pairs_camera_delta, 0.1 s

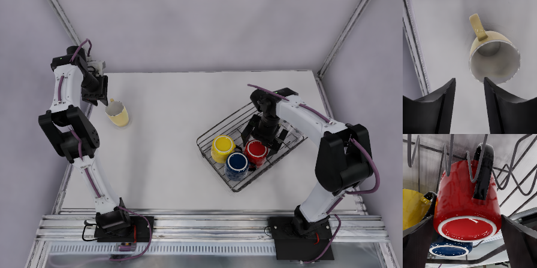R 208 55 836, 3 52 85, 83 46 -31, 86. L -406 -129 910, -1 18 98, 100 0 1, 36. Camera 858, -3 -50 -86

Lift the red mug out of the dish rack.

R: position x=+0 y=+0 z=+0 rotation rx=+0.0 ry=+0.1 rz=+0.1 grip=+1 | L: position x=+1 y=-1 z=-1 rotation rx=+0.0 ry=+0.2 rz=+0.5 grip=-1
